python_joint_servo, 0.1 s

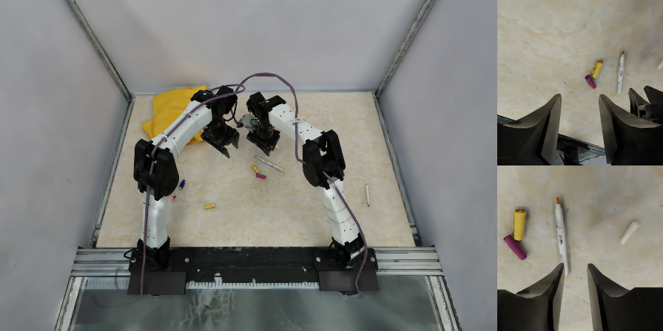R joints 32 134 120 -68 -3 -26, 398 -69 65, 8 13 -99, 84 -54 0, 25. L joints -28 121 113 -76 -1 -79, 362 73 132, 9 -4 -99, 76 -64 10, 39. Camera -164 -20 961, 48 3 -87, 0 -100 -3
right.servo_j([0.554, 2.342, 2.097, -1.179, -0.046, -0.453])
right.gripper.move(0.025)
left.servo_j([-0.494, 2.109, 1.966, -1.321, -0.022, -1.377])
left.gripper.move(0.039)

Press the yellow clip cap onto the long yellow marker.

right.servo_j([0.577, 2.541, 2.478, -1.522, 0.021, -0.438])
